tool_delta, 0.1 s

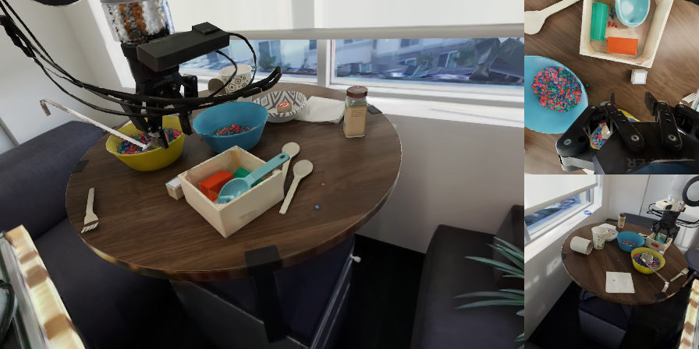R -187 245 469, -3 100 0, -61 -2 -80, 52. Camera 354, -7 60 80, 99 11 0

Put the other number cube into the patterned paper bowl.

R510519504502504504499
